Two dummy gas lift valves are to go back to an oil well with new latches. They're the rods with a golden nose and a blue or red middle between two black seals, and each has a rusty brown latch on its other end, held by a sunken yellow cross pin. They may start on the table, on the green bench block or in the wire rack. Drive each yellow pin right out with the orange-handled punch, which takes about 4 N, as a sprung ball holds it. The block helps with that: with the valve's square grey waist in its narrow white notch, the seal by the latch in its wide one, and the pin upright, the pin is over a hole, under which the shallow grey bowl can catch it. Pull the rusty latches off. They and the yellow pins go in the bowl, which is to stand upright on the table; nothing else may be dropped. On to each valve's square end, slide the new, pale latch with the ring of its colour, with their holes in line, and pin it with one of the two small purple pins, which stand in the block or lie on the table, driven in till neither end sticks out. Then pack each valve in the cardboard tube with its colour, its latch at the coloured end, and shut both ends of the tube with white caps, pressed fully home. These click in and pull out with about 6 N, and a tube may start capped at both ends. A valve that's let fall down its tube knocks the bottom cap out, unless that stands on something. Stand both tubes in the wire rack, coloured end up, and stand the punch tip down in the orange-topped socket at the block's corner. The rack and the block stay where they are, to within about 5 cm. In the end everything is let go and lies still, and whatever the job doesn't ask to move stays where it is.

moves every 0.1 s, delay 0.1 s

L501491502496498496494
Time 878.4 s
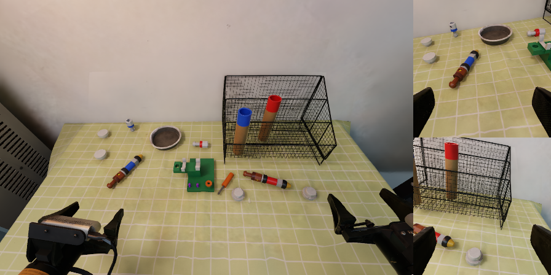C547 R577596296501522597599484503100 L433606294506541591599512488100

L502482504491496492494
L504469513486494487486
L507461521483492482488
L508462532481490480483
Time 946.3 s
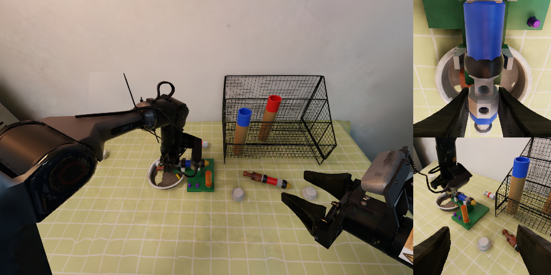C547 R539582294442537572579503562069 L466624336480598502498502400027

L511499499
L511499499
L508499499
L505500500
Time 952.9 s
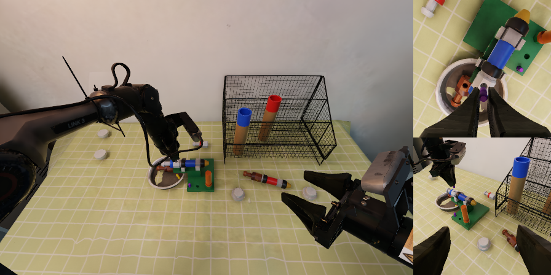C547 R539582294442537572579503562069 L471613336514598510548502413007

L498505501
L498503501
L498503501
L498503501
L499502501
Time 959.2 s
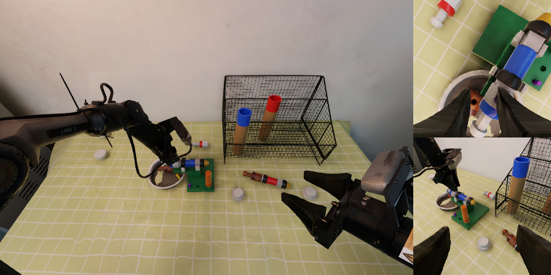C547 R539582294442537572579503562069 L470619340531593519549502413025

L499502496
L499502497
L499502498
L499502498
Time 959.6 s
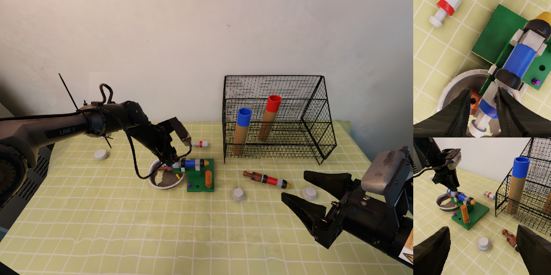C547 R539582294442537572579503562069 L470619340531593519549502413025

L499502498
L500502499
L500501499
hold
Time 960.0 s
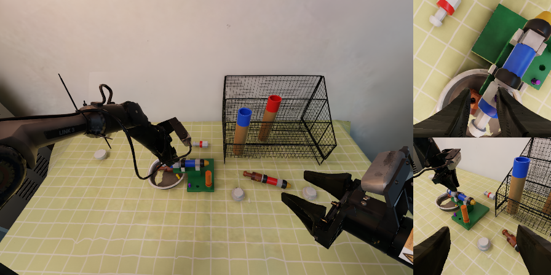C547 R539582294442537572579503562069 L470620340531593519549502413025

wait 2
L499493499
L499485499
L499481499
L499477502
L499481504
L500485505
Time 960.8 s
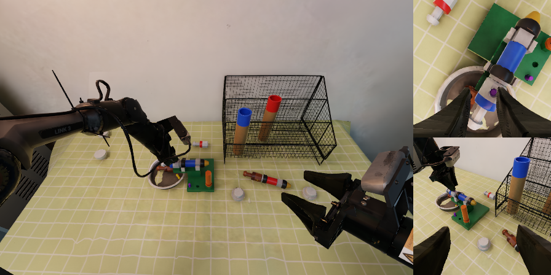C547 R539582294442537572579503562069 L470617338531594517549500413025

L500489505
L500490505
L500490505
L500490505
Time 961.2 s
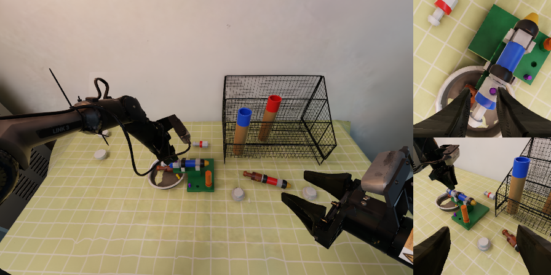C547 R539582294442537572579503562069 L469616338531594517549500413025

L500492504
L500495503
L500498502
hold
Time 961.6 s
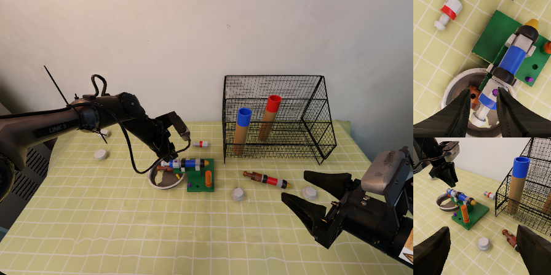C547 R539582294442537572579503562069 L470614339531593519549502413025

hold
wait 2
R496496512500502500500
R493492524500504499500
R487490544500505499500
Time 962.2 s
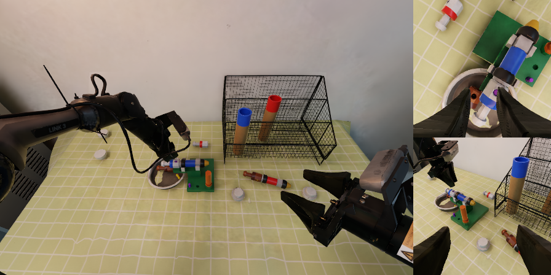C547 R538582296443538573580503561069 L470614340531593519549502413025

R482491557501506499500
R481498568501506499494
R481503572501506499494
R484512571501506500495
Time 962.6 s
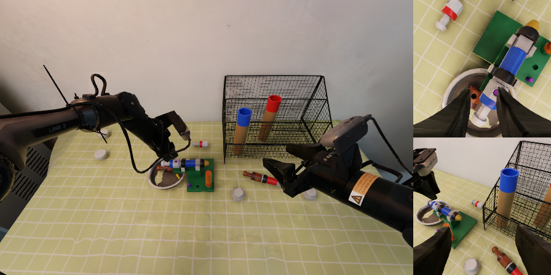C547 R533580315450540577584502554065 L470614340531593519549502413025

R487519570501506499500
R492522560501505499500
R495522552501504500500
R498518537501503500500
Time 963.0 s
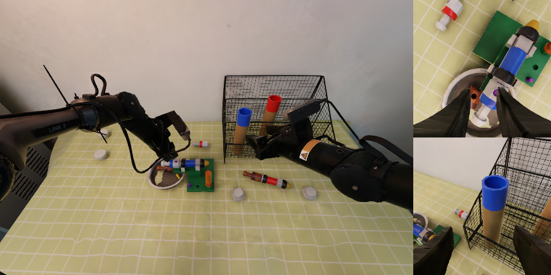C547 R530588337456542579588501548062 L470614340531593519549502413025

R498514526
R498507514
R498503507
R498500503
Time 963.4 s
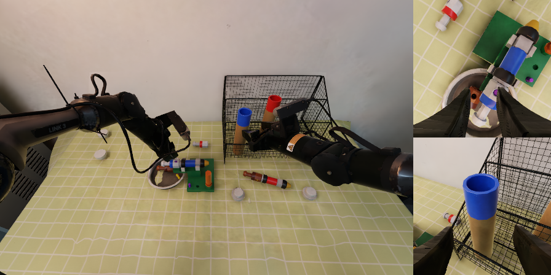C547 R530593345458542580589501546062 L470614340531593519549502413025

hold
hold
hold
hold
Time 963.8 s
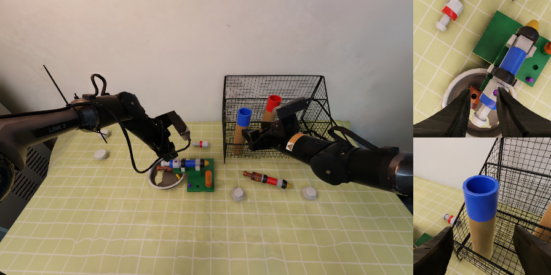C547 R529592345458542581589501546062 L470614340531593519549502413025

hold
R494505510
R487510519
R484512524
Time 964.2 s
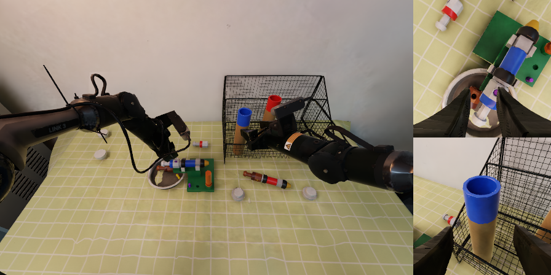C547 R528594347458542580589500546062 L470614340531593519549502413025

R485511524
R487508518
R490506513
R494503507500500500485
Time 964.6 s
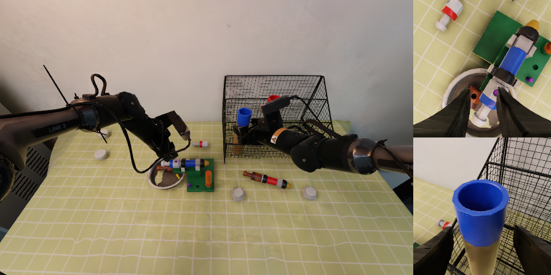C547 R525598355458542580589500546062 L470614340531593519549502413025

R496501503500500500485
R497500500500500500492
R498500499
R498500498
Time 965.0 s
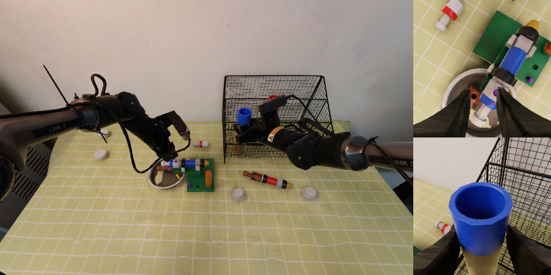C547 R524598357458542581589500546047 L470614340531593519549502413025

R498500498
R498500499500500501460
R499500499500500500460
R500500499500500500461
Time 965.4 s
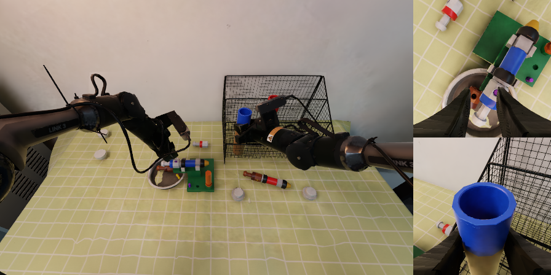C547 R523598357458542581589500546040 L470614340531593519549502413025

R500500499500500500461
R500500500500500500461
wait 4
R500489500 L510494488496493495510
R500478500 L520487476492485489510
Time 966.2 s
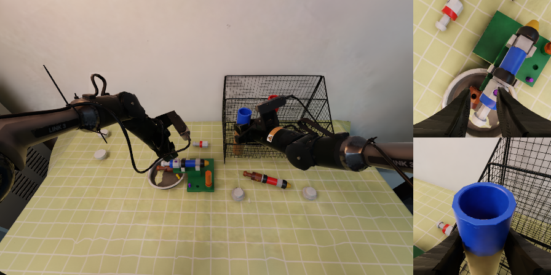C547 R523598357458542581589500546040 L470613340531593519550501413028

R501464499500502500490 L528485460485473482519
R501454499500503499490 L535485450480467478514
R502449499 L534492446475463477520
R503449499 L531497447473462478514
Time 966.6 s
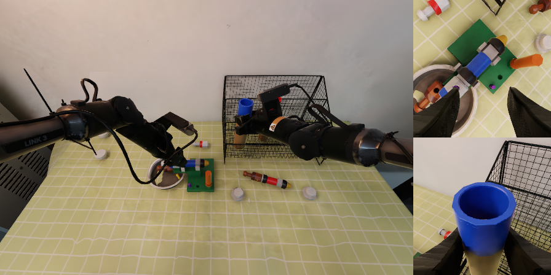C547 R523588357460542581590499544040 L477609328541590515571479432051

R502457496499499500490 L526503448471461481515
R501463493501497500490 L522506450470462483509
R500476474503495499490 L517507454471466486500
R499484456506493497490 L513508458474470489500
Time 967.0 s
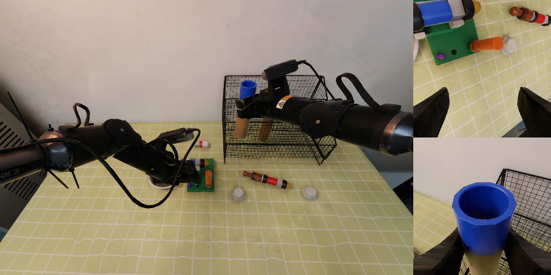C547 R523574355459541581589499546040 L485610310554584506583449479069

R502511443503492497490 L509506467480477492500
R504535438500491497490 L506505475485483494500
R502550441497489499490 L503502486492490496500
R497553444496486501490 L502501493497495498500
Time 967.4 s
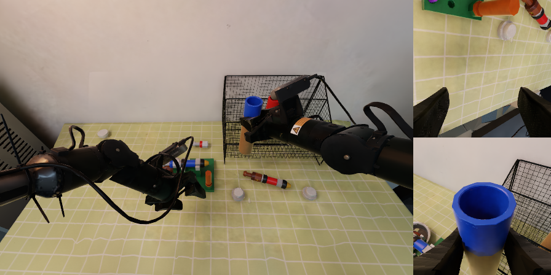C547 R524580337454542578585495553040 L488612299559581501580441512069

R488539451497483503490 L501500497
R483525456499482503490
R485518470500486504490
R489518480501490503490 L501501498
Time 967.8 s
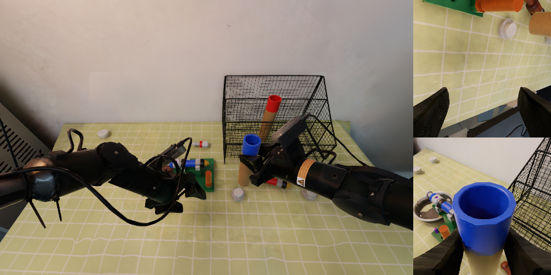C547 R521594322441544568575499566040 L488612299560580501579441515069

R494521490501495502490
R497524496
R500517499
R500509500
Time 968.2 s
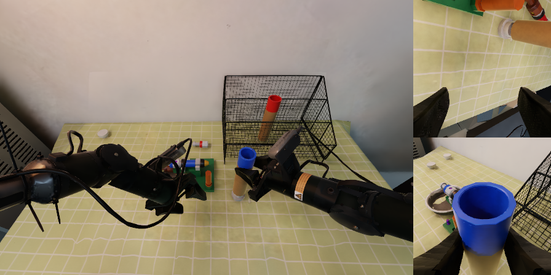C547 R519600318436542564570500571040 L488612298560580502579441516069

R500503500
hold
R501502499
R501502499
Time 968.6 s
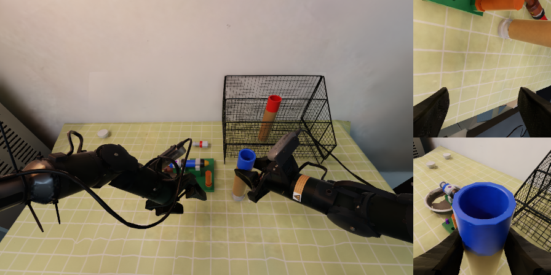C547 R519601318436542564570500571040 L488612298560580502579441516069

R501502499
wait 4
R499502500
R499503500
R501505500
R504505499
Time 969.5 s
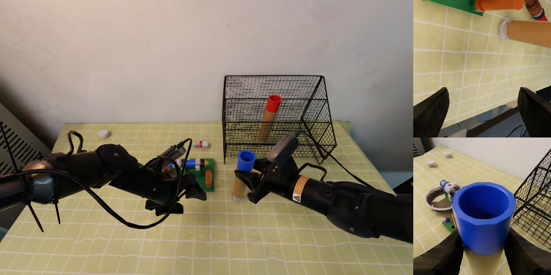C547 R519602318436542564570500571040 L488612298560580502579441516070

R500503499
R496502499
R496502503
R498501506
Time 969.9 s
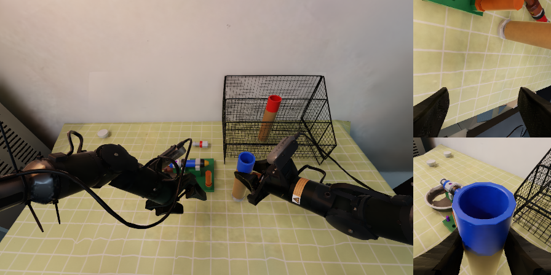C547 R518603318435542564570500571040 L488612298560580502579441516070

R502500506
R504499504
R504499500
R501500495
